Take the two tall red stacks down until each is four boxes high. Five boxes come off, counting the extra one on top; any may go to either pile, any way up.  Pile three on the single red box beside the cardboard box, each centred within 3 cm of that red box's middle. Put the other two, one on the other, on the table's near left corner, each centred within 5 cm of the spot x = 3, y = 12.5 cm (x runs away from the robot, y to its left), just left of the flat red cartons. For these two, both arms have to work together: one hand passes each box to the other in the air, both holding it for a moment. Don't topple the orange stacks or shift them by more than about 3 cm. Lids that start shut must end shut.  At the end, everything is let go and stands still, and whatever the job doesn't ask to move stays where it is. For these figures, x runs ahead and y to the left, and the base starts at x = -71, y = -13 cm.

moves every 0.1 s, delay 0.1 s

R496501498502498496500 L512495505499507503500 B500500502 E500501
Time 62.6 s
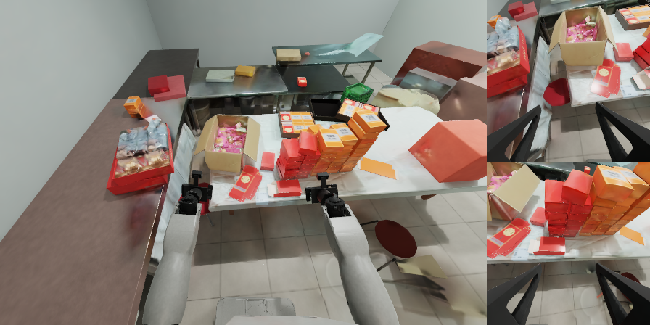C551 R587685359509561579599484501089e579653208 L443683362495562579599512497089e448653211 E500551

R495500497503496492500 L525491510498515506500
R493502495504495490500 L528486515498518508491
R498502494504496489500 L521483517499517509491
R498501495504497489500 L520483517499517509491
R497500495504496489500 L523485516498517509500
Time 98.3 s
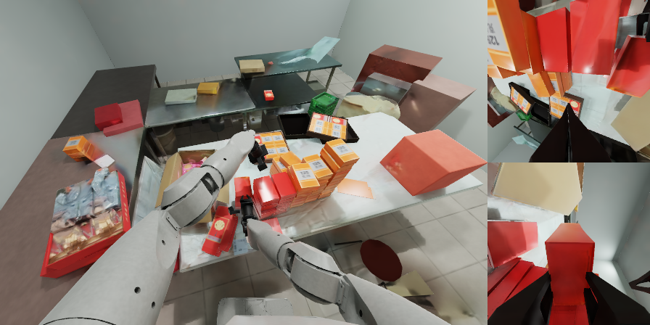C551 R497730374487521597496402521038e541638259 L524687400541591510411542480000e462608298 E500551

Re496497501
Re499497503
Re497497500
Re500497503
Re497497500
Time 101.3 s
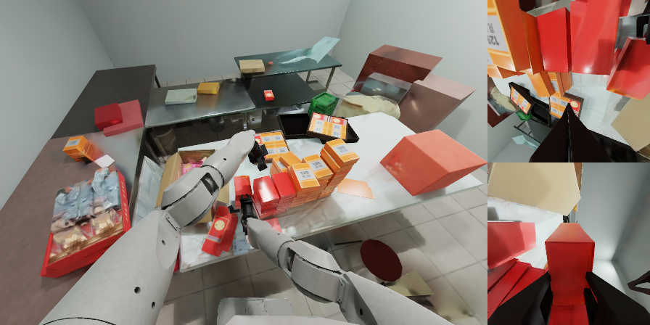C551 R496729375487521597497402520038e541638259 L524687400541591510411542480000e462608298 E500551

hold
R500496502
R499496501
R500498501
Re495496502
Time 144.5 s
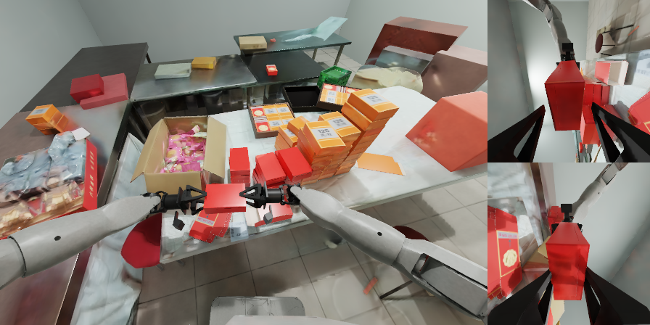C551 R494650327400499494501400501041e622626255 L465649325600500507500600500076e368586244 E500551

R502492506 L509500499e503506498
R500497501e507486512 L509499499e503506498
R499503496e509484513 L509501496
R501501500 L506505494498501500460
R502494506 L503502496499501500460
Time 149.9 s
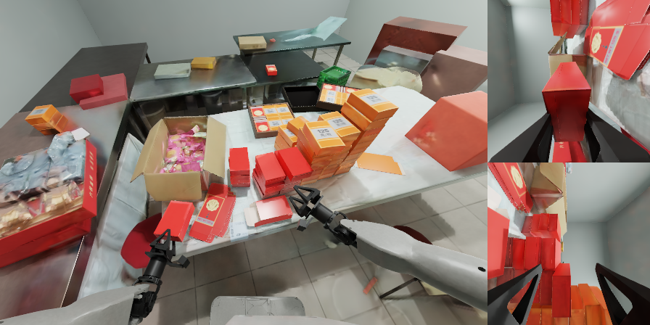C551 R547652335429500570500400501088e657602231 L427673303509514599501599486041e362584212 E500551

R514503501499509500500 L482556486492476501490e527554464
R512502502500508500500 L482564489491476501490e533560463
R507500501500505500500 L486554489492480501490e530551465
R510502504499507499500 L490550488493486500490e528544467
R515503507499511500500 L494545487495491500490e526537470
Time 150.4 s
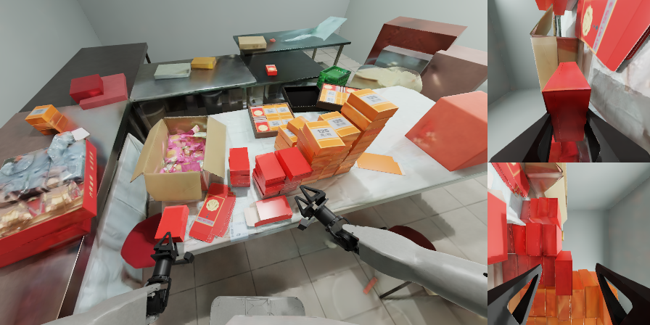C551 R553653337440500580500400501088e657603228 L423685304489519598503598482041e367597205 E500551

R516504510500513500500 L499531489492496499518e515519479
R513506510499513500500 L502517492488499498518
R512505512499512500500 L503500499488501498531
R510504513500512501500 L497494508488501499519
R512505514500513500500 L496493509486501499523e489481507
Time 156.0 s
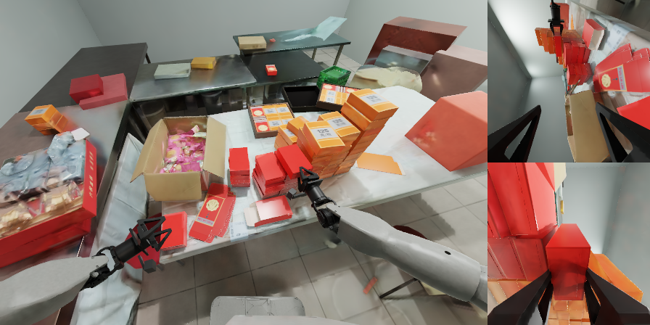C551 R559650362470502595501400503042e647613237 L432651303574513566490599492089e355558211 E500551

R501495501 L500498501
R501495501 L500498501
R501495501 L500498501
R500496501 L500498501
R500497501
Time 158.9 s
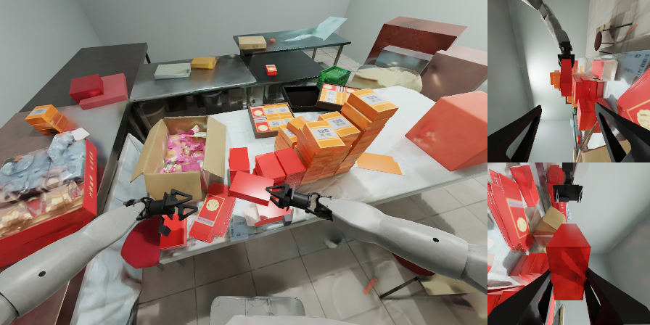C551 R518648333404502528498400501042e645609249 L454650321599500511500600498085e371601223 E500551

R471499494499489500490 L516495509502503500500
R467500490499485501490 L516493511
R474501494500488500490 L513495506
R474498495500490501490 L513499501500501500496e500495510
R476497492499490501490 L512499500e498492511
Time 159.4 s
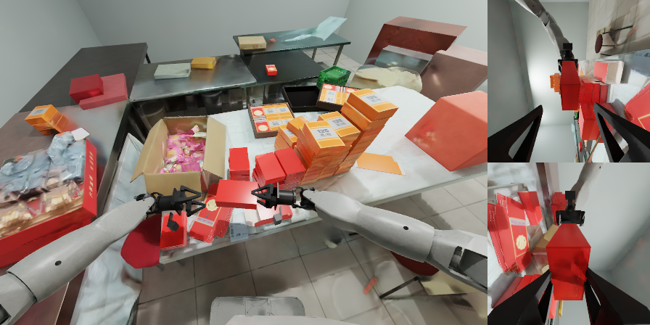C551 R504649330400502507498400501042e636612258 L461650324600500507501600499083e373602228 E500551

R478499494499491500490 L509496504
R481500495499493500490e487497518 L505490508
R486499495499494500490e491494516 L504494504
R493496500500497501490 L507499500
R498495503 L507500500e498493507
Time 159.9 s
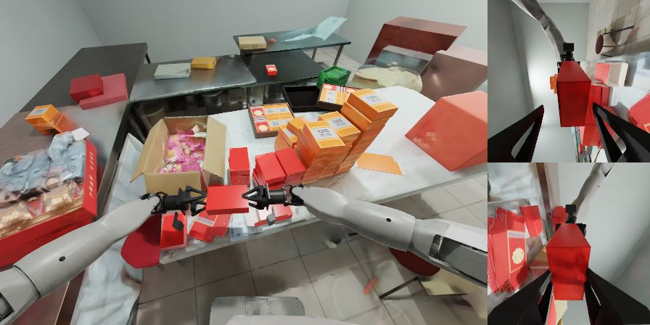C551 R496650327400502495498400501042e630613265 L465649325600500507500600500080e373602231 E500551

R499498500 L509499500e498492509
L507495503
R499501498e501493505 L504491507
Re501492506 L505496504
R500496502 L504499501500500501460
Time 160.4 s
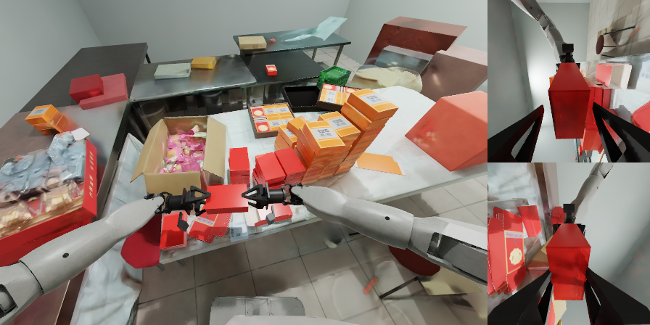C551 R496650327400502494498400501042e630612266 L469649325600500507500600499080e373601234 E500551

R501495504 L502500500500500500460e499495504
L501498500500500500461e498495503
R500500498 L499498501501500502482
R499499498 L498497501501500501485
L498499500501500501485
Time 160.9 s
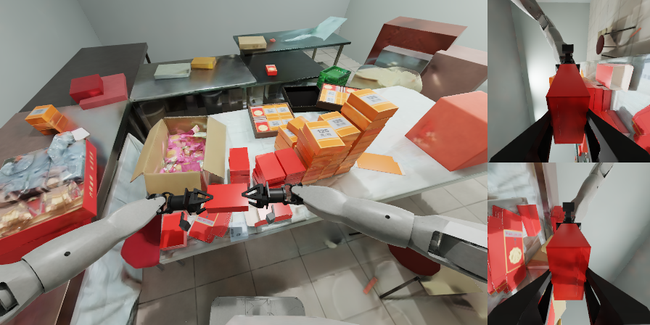C551 R496649328400501495499400501042e630611267 L470649325600499507501600499041e373600235 E500551

L499499501500500501485
hold
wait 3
R500499500500500499518
R500499500500500499518
R500499500500500500514
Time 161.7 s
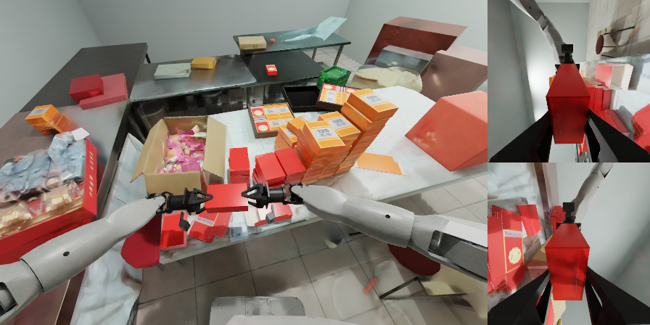C551 R496649328400502495498400501050e630611267 L470650325600501507499600499041e373600234 E500551

L500497500
L500497500
L500497500
L500498500
R502500500500500500521
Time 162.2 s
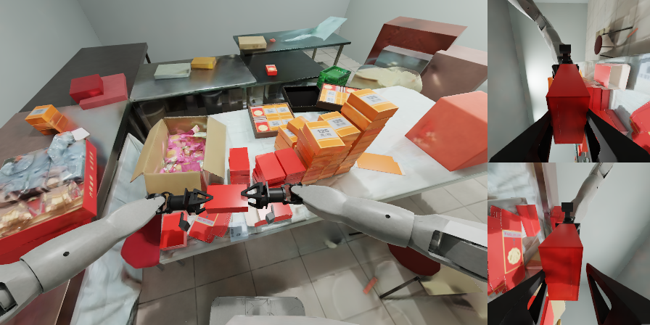C551 R496649328400501495499400501057e630611267 L470650324600501507499600499041e372600234 E500551

R503500500500500500521
R512498501500500500513 L486498495500494499490
R519497501 L473499489500488499490
R520498502e513486500 L470501487499488500490
R524499503e516483499 L473508484497487502490
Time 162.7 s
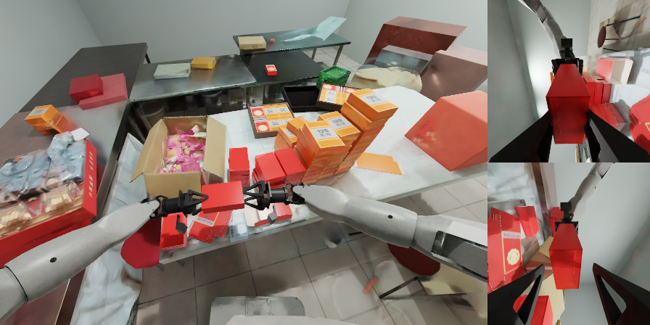C551 R498648327400499494500400501079e632610267 L464650323599500517500600500042e369596230 E500551

R526495505 L478505486498484501490
R530492506500501499506 L482502486498482500490
R531494504500500499506 L483507484497482502490
R530496503500500499506 L483508485497482502490
R529496503e516481497 L485507485497483501490
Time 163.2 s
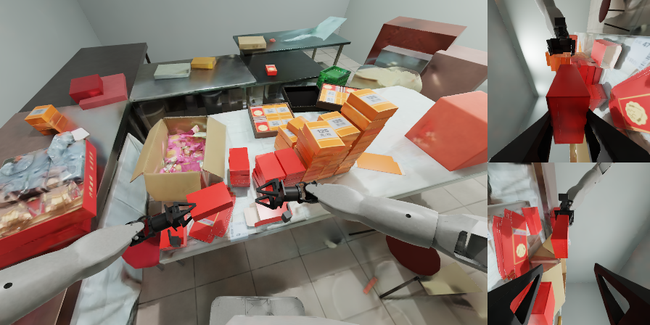C551 R511647328400500494500400502085e639603265 L454653318589503546498600497042e362585219 E500551

R529495503501500499505e516479498 L485507485497483502490
R530492506 L486507485498483502490
R519493506 L486507485498483501490
R508498502 L486507485498482501490
L487507485497482501490
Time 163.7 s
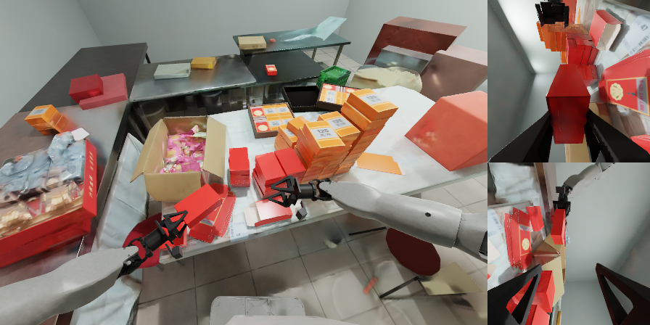C551 R523645330400501495499400501089e646597263 L446657313569507572497600493042e359578213 E500551

R499499498 L487506485497483501490
L486505486498483501490
L486505486499483501490
L487506486498483501490
L488506486498483501490
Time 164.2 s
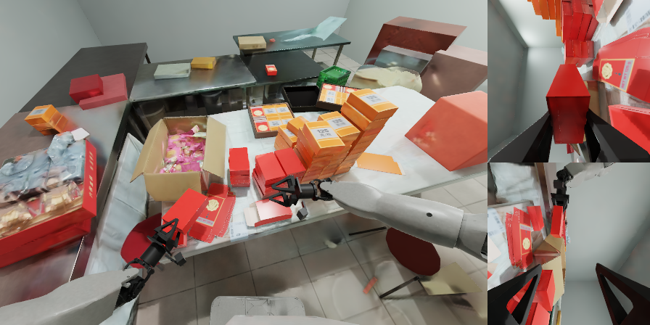C551 R523645330400501495499400501089e646597262 L437660307541511591498599489042e359576209 E500551

L489505486498482501490
L490506486498482501490
L491508486498483500490
L490509488498483500490e508519484
L490514491498483500490e511526479
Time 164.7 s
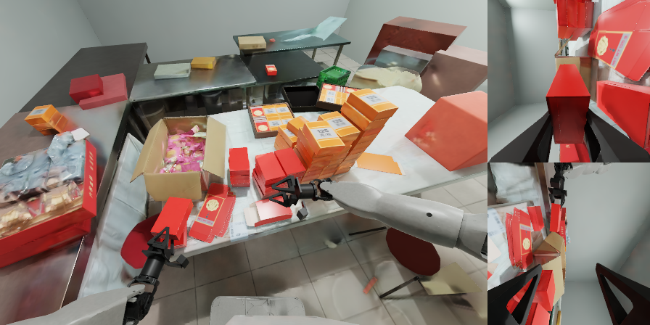C551 R523645330400501495499400501089e646597262 L429664302509515598500599485042e360580206 E500551

L488522489497480501490e516534475
L490537488494481500490e521542473
L495546491493485498490
L497541497495489498490
L500527502498494499490
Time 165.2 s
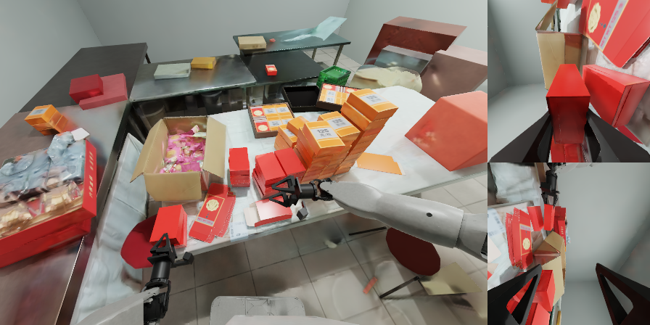C551 R523645330400501495499400501089e646597262 L423679299482522596505597478042e367595197 E500551

L501516505e518523481
L500507507497501499519e510510484
L500505501491500498519e502498490
L504506494485501497533
L501500500485501497520
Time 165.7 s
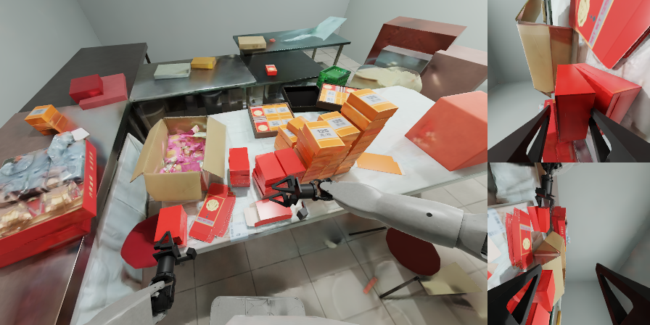C551 R523645330400501495499400501089e646597262 L423685302480531593508595470062e372602193 E500551

L497494505485501497523
L497492507485500497514
L502491490492500499507e492483501
L506492474
L507501471
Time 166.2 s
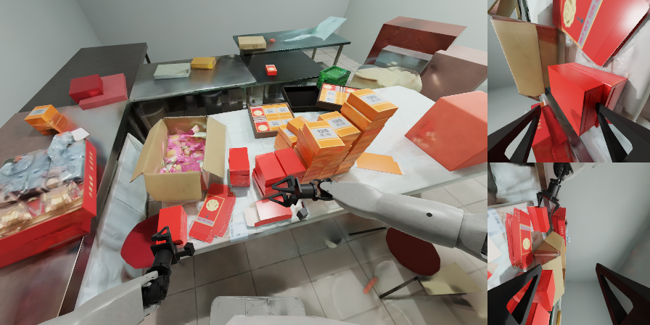C551 R523645330400501495499400501089e646597262 L423682302481549585511587453089e366593198 E500551

L507495473499501500500
L503475484506500501500
L503465489508501502500
L502483487
L501490486500500501500e499491489
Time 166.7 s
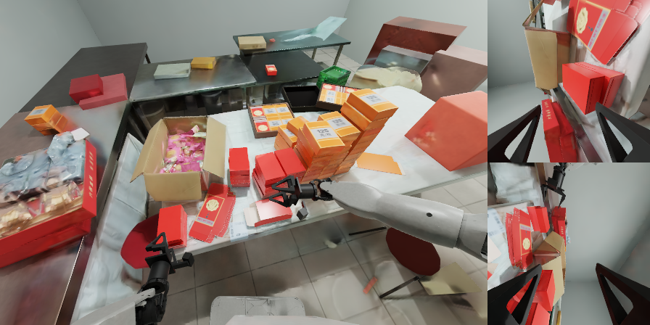C551 R523645330400501495499400501089e646597262 L426672294481541589510591460089e364587193 E500551

L500486490503500501500e500494487
L502486489503500501500
L505492486
L503494490500500500500
L501492495e502497490
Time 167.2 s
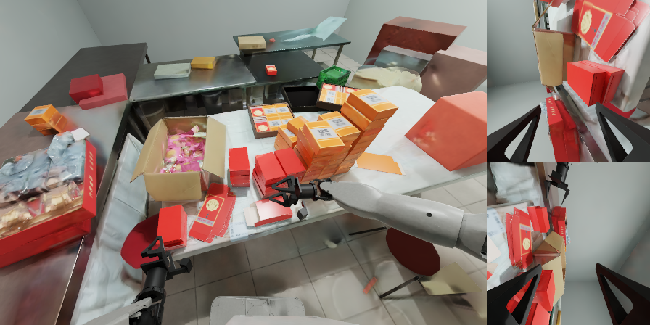C551 R523645330400501495499400501089e646597262 L426666290481537591509593464089e363584190 E500551

L500494496501500501500e502498489
L502496492
L503499489499500499500
L502496493
L501497497
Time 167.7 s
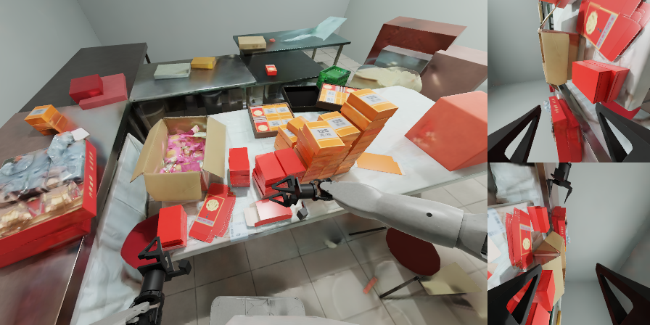C551 R523645330400501495499400501089e646597262 L426663288480534592508594467089e363583188 E500551

L500499498e502500494
Le502501494
L501503496
L502505494
L501502497
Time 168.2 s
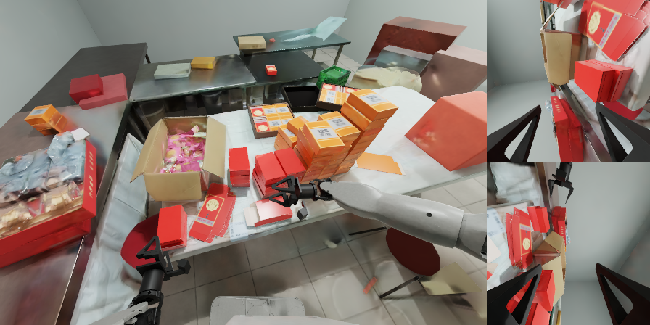C551 R523645330400501495499400501089e646597262 L426661289480533592507594468089e363582187 E500551

hold
hold
hold
hold
hold
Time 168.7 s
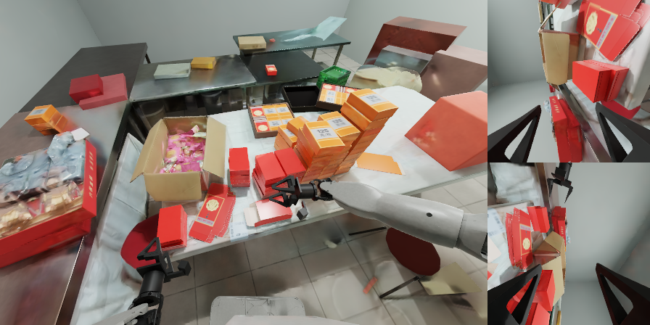C551 R523645330400501495499400501089e646597262 L426662288480534592508594467089e364582186 E500551

hold
hold
hold
hold
hold
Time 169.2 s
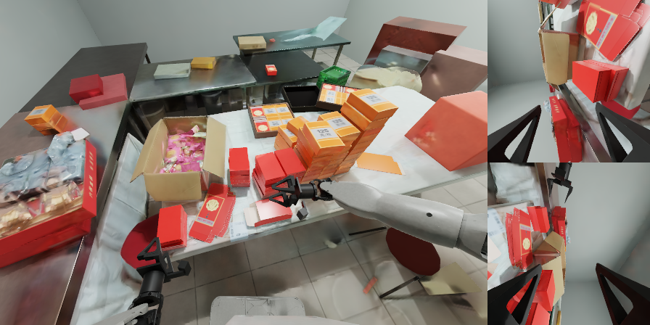C551 R523645330400501495499400501089e646597262 L426662288480534592508594467089e364582186 E500551

hold
hold
hold
hold
hold
